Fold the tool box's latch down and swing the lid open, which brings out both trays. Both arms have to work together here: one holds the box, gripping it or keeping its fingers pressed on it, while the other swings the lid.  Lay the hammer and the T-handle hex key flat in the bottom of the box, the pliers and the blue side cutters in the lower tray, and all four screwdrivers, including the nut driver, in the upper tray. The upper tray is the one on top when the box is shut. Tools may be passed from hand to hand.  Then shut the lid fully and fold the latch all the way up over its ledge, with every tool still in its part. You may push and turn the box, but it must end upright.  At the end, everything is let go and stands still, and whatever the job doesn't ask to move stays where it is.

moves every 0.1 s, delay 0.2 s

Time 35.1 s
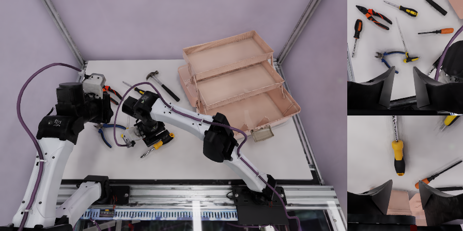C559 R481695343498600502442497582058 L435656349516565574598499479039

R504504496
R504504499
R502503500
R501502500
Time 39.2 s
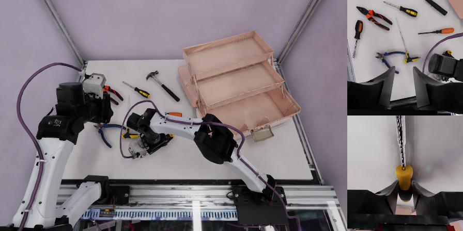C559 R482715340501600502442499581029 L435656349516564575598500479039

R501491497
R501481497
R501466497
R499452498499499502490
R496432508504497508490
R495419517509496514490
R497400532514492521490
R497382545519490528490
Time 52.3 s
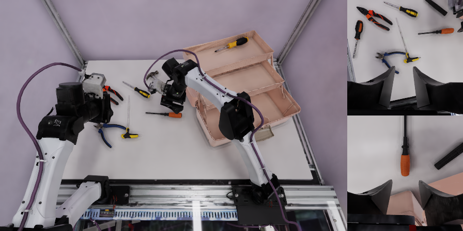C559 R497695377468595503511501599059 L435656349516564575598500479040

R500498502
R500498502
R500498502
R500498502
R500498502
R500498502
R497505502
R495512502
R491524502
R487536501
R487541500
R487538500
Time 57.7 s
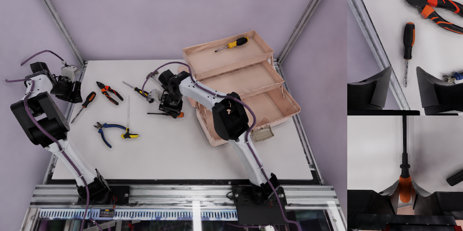C559 R495710375471596499513505599024 L379695393519582553593502464054

R463357524525542531490 L507502501501504496500
R465350529526550536490 L507502501501504496500
R479358537521556540490 L507502501501503497500
R493368543517559542490 L505503500500502497500
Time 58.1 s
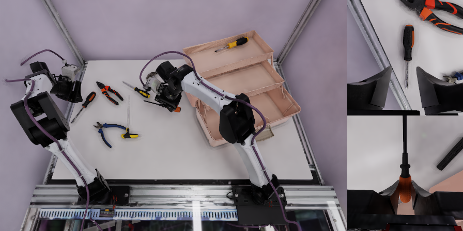C559 R488687376462590521542496591024 L380695393521581554592502462054

R507379548513560544490 L503503499
R518383552511560546490 L502503498
R531385558511561548490 L501502498
R539383560513561549490 L501500498
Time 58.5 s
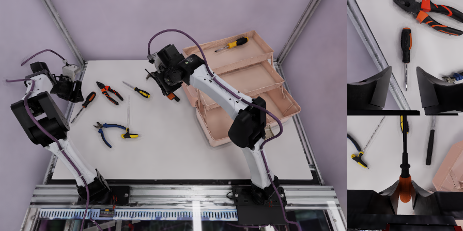C559 R488667385459579546581508558024 L381695394524580554591500460054

R546387560515560550490 L500500498
R550391560516559550490 L500500498
R557402561517559549490 L500500498
R564414562517560547490 L500500498
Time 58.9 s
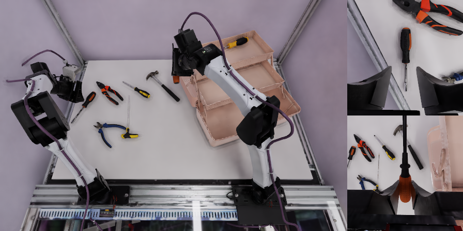C559 R499656398469569565594532511024 L381695394524580554591500460054

R565433561518558543490
R564447558518557538490
R552465550518550530490
R541482543516543523490
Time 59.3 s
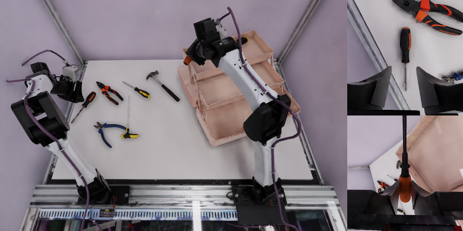C559 R517648415490560579572559464024 L381695393524581554591499460054

R527489535515533516490
R520490528513525511490
R515479520514518508490
R511467514514512507490
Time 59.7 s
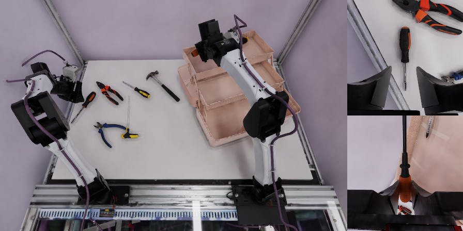C559 R528652424511558581545570444024 L381695393525581554591499460054

R509460511515509505490
R508459510514507505490
R508460510514506504490
R507460509513505504490
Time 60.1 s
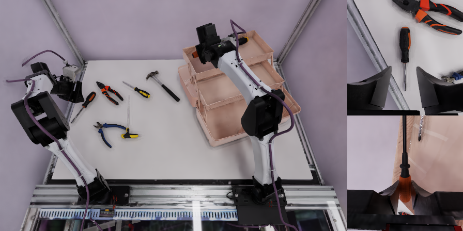C559 R529656426516557580538571441024 L381695393525581554591499460054

R506462508512505503490
R505466505510503503490
R504470503509502502490
R502473501507501502490
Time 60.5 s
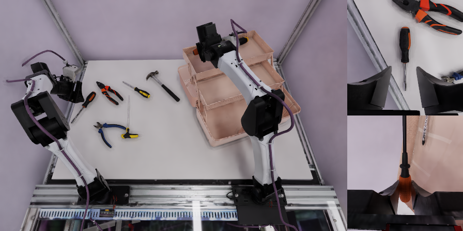C559 R530653428519553583536575444024 L381695393525581554591499460054

R502477499505500502490
R501484498503500501490
R500492498
hold
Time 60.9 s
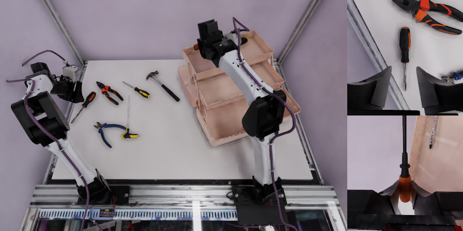C559 R531647429519548585533579448024 L381695393525581554591499460054

R499506500
R499507500
R499507500
R499507500
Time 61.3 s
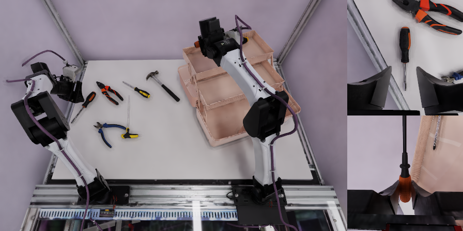C559 R531645428519547586533580449024 L381695393524581554592499460054

R499506500
R499507500
R499506500
R499506500
R499506500
R498512501497499499490 L502506502
R498517503496499499490 L503512504
R498527506495499498490 L505524508
R497537508493499497490 L505535510
R497542509492499497490 L507542509
R496544510492498497490 L510547506
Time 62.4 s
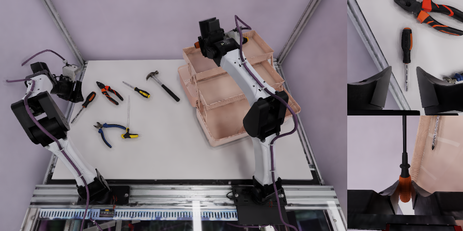C559 R531646429519548586533579448024 L380696395523580556592502460054

R497539508493498497490 L509542504
R497532506494498498490 L507536504
R497528505495498498490 L506529504
R497528505495499498490 L506527502
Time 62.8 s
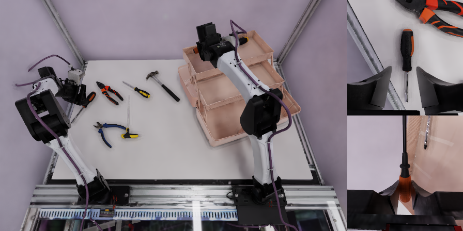C559 R531654430520552583535575444024 L381705396523581554592501460054

R496528505495499498490 L507526500
R497528504495499498490 L507525499
R497523503496499499490 L508523498
R498517503497499499490 L508521497
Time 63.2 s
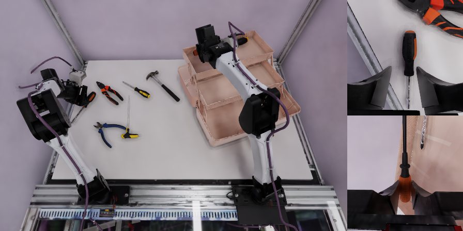C559 R531659431521554581536573442024 L381708398522580556592502460054

R498515502497499499490 L508519496497500498500
R498515502 L508518496497500498500
R497515502498499499520 L508518496497500498500
R498514502498499499520 L509518496497500498500
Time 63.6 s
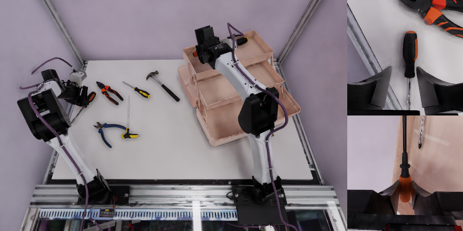C559 R531660431521554581536573442024 L381709398522580556592502460054

R498514502498499499519 L508517496497500498500
R498512502 L505511497
R498509501 L501503500
R499507500
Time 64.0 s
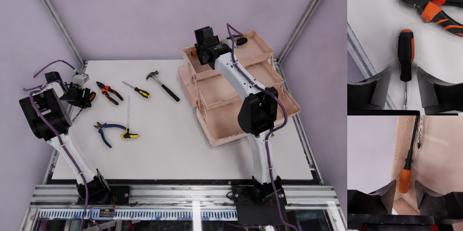C559 R530662432521555581536572441042 L383713397524581554592500460054

R500503499
R500503499
R500503499
R500503499
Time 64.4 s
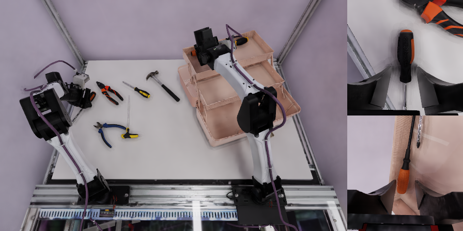C559 R530663432521555581537572441042 L383713397524581554592500460054

R501503499
R501503499
R501503498
R501503498
R501503498
R501503497
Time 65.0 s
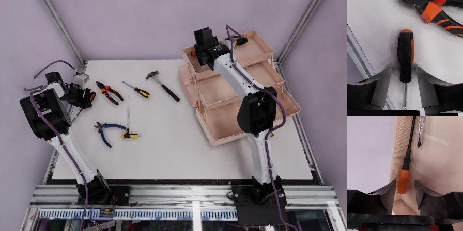C559 R530663432520554581537573442042 L383713397524581554592500460054

R501503497
R501503497
R501503497
R501503497
R502495496499500500500 L500501499500500500475
R502487495501500501500 L500501499500500500475
R503477493502500501500 L500501499500500500460
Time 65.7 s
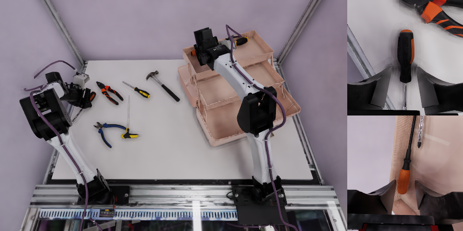C559 R530663432520554581537573442042 L383713397524581554592500460051

R504467491504500502500 L499501499500500501469
R504449488507498503500 L499501498500500501477
R503431486511497504500 L499501498499500500478
R494407482515487500500 L499501498499500500478
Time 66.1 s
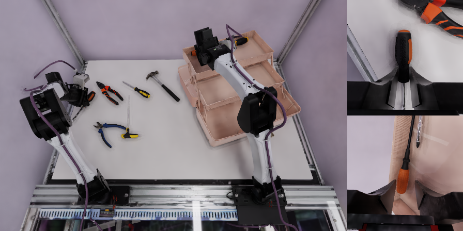C559 R530663431521556580537571441042 L383713398524580554592500460023

R486390479518477496500 L499501498499500500478
R477383465518463489500
R470381454518453484500
R466398438515445481528 L500490498
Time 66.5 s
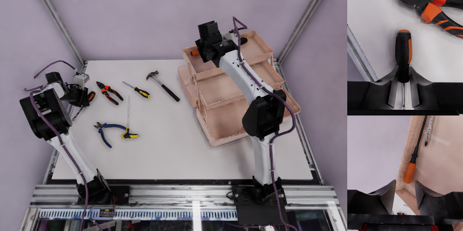C559 R528647425510552585549572450042 L383713398524580554592500460023

R464414426513440479528 L500480498
R463446416509437479521 L500465498500500501490
R462469411506435479500 L499450499501500501490
R461492410504434482500 L507437502506498505490
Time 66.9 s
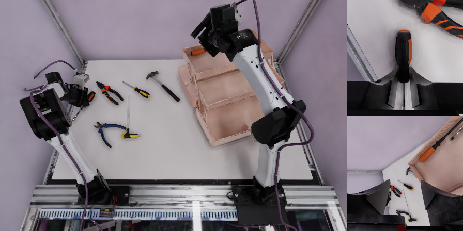C559 R521628408475550583578561486070 L383713397524581553592499461023

R459510408502432483500 L513425507512496510490
R457522412502433486500 L539421508521489516490
R456524418503435489500 L564427506526482519490
R461520433506443494500 L582438502533477516490
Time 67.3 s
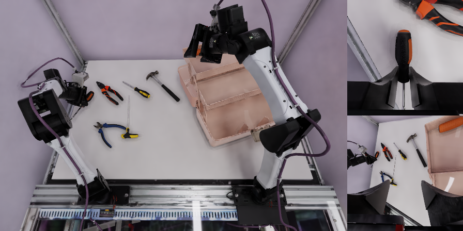C559 R512633385444563554582546532070 L387703393517583553593504463023

R465513446508450498500 L583439507541473512490
R472506463509462501500 L575437509548470502490
R477501476508471503500 L571431509553470493490
R482498487506481504500 L573424508556473482490
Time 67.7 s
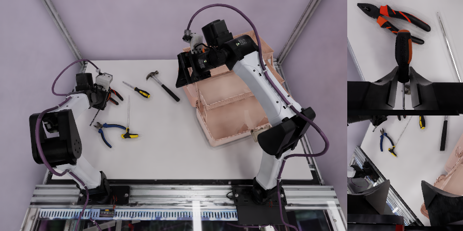C559 R503642367431569522562541567070 L418698384498574567594524477023

R486496494504488504500 L577420505556477474490
R487493498504492505500 L579416501553481464490
R488490498504494505500 L580414497550485458490
R488489499504495506500 L580413490544489452490
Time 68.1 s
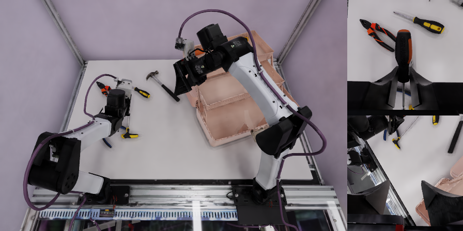C559 R502645364429569514553539575070 L445689379494546589598519497023

R488489499503496505500 L580414484540493448490
R488489500503496505500 L578416477533497445490
R490490502504498504500 L575418472528499444490
R494491504504499504500 L564426472522501448490
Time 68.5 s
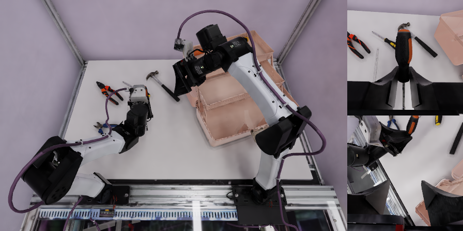C559 R500644363428568512550540577070 L472675373504518598599485499023

R497491504504500503500 L555434475517501452490
R499493503502500502500 L538443484513500461490
R501495501 L528448491511499467490
R502496501 L517452497510499474490
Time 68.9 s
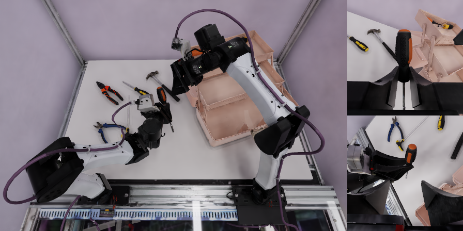C559 R498643364426566512548539579070 L489666364512504599589456491023

R502500500 L511457501508499479490
R502501500 L508462502507499483490
R502501500 L508464502506500486490
R502501500 L508465502506500487490
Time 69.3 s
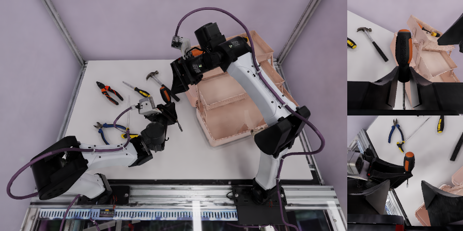C559 R498642364425565513547539579070 L493662362511499599582444490023

R502501500 L508466501506501487490
L507470501506501489490
L504479499504501492490
L501488499502500496490
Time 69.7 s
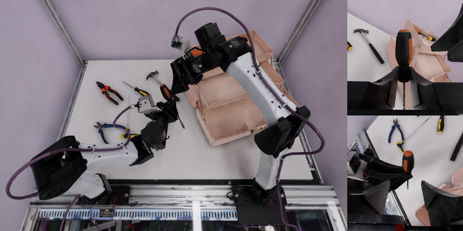C559 R498642364425565513547539579070 L494657362511495599579439489023

L500494499
L499497499
hold
hold
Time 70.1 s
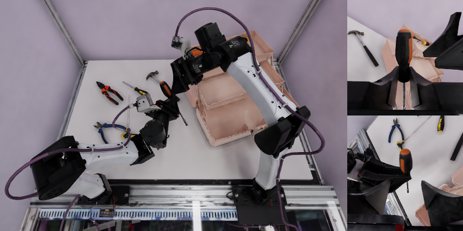C559 R498642364425565513547539579070 L495654362510492599575435487023

hold
L500502500
L500502500
L500502500
L500502500
L500502500
L500502500
L500502500
R494504502 L500502500
R489508504
R481513507
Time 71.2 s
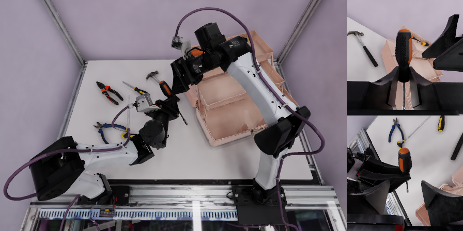C559 R498642363425565512547539579070 L495653362510492599575435487023

R475516510
R473516509502501500500
R474514509
R479510508502503500500
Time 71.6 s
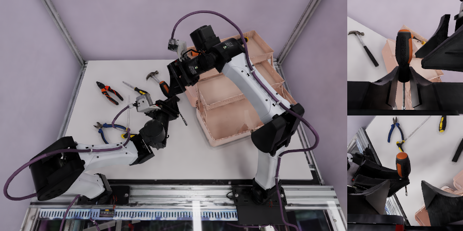C559 R493647365426566510546540579070 L495653362510492599575435488023

R482510508502503500500
R488508507501503500500
R492505506501503500500
R495502504501503500500
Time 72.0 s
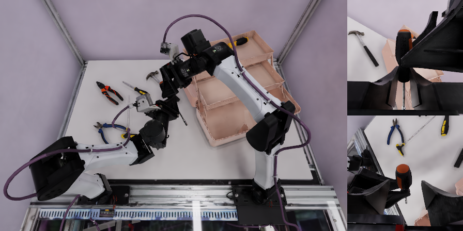C559 R489650366426566510546539580070 L495653362510492599575436488023

R496501503501503500500
R496501503501503500460
R496501502501503500460
R497502501500502500460
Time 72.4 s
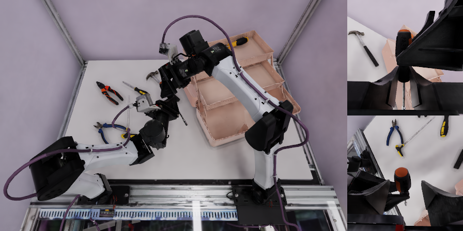C559 R488650367426566511546538580060 L495653362510492599575436488023

R499502502501502500467
R501502503500502500471
R502502503500501500472
R502501502500501499472 L501498500
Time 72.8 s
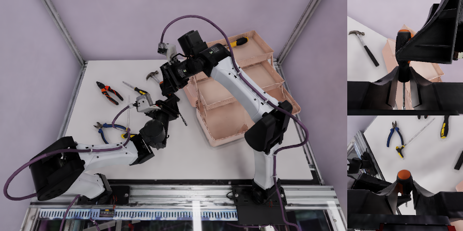C559 R487650366425566512547539579029 L495654362509493599576436488023

R502500502 L501497500
R502501501 L501497500
R502500501 L501498500
L501497500
L501498500
L501498500
L501498500
L501498500
L501498500
L501498500
L501498500
L501498500
L501498500
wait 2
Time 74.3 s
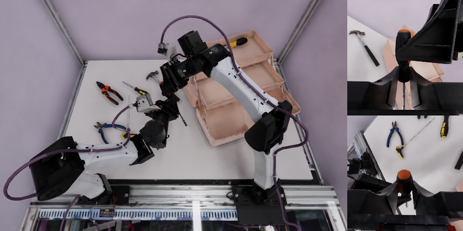C559 R487650366426566512547539579029 L495654362510493599576436488023

hold
hold
L500500500501501499524
L500500500501500499524
L500500500500500499522
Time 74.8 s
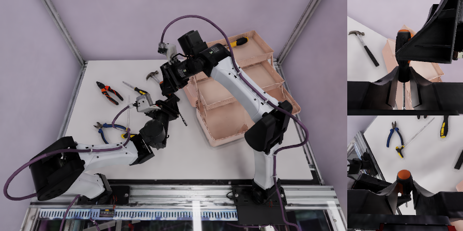C559 R487650366426566512548539579029 L495654362510493599576436488023

R498500498 L497509501498499503500
R497499497500498502490 L497511501497498505500
R497499497 L497511501497498504500
R497499497 L497511501497498504500
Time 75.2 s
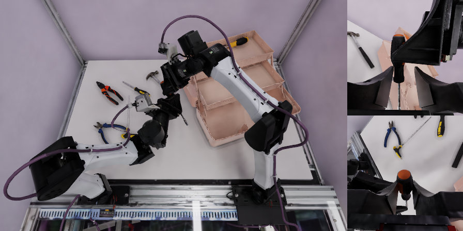C559 R488651367427567514550537578029 L496651362511489599572433484046

R506493497 L496512491497498504500
R514487496 L495513480497498504500
R528479496505499498490 L491516472496497505500
R542472496510501495490 L486518469496495506500
R561458501524500488490 L476525495493489510500
R575444505537499482490 L469534520490484513500
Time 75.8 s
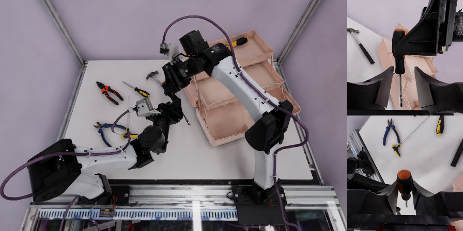C559 R491652368429569514550536579029 L496652356513490599573433484046

R578438517548494475490 L461547548483479518500
R574438528554491470490 L456553565478477519500
R560448548556486466490 L457557571470478516519
R550457564555483462490 L458561569464482513519
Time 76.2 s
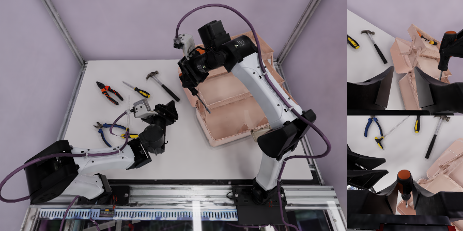C559 R511637372440571537549496587029 L487660365496501600581442504046

R541473582550481459490 L458566564455484506514
R533483597547481458490 L458570558447484500500
R530508602537484459490 L459569549445481494500
R530527599528487460490 L461568538445479491500
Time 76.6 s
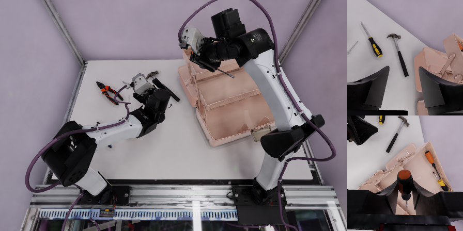C559 R522630387452568556526449582029 L476670388478526594581452533064

R531528583521490467490 L464565522451480492500
R530520569518493473490 L466561509457481494500
R523504549516495481490 L472549493467485497500
R517492536515497487490 L478535489475487498500
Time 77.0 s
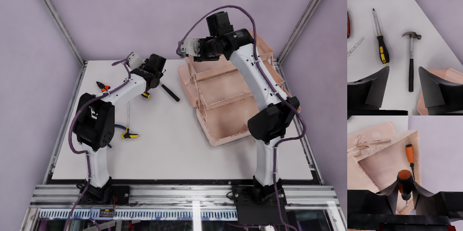C559 R530647413469572562491432573029 L466683410467564570568465564064

R510483523512498493490 L485521485484491500500
R506479516510500497490 L490511486490494501500
R505481511508501499490 L492507488493496502500
R505482509507502500490 L492506491495496502500
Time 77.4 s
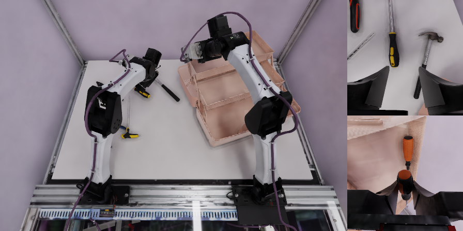C559 R534651422474571566477430567029 L460693411464578550560478577064

R505484507506503500490 L493504493497496502500
R506485507506503500490 L494504495497496502500
R505485506505503501490 L494504496498497502500
R504489505504502501490 L495503498498498502500
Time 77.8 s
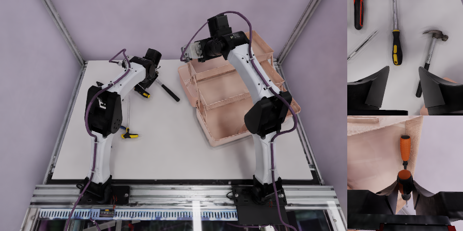C559 R534650423475569567476428565029 L460693409463580548559480578064

R503492503503501501490 L496503498
R501497501 L497501499
L498500501
R499502498 L497499501
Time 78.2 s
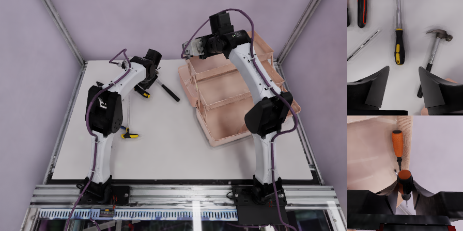C559 R535647425475566571478425562029 L460695408462581545558482579064

R499503497 L498499502
R499503497 L499499501
R499503497
R500502497
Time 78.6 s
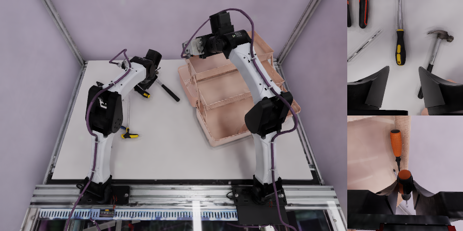C559 R535647425475566571478425562029 L459694408461580545558483580064

R499499497
R499497498
R500495498
R500495498
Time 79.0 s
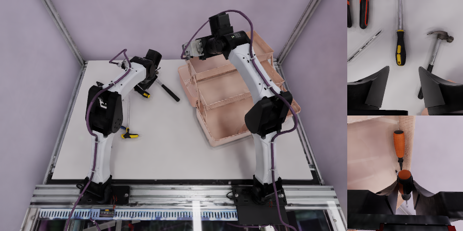C559 R535649425476567570478426563029 L459694408461580545558483580064

R499501499499500500490 L498506503
R499507500498501500490 L496512504
R498517502496501500490 L492523506
R498527504494502500490 L488535507
R498534505492502500490 L487539506
R497540506491502500490 L490538506
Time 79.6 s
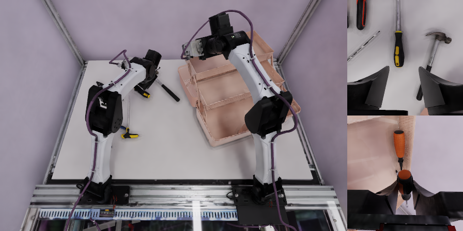C559 R535649425476567570478426563029 L458697409461580547557481580064

R497545507490502499490 L495531505
R497546507490502498490 L499525504500503500500
R498541506492502498490 L500520504500503499500
R499535505493501498490 L499518502
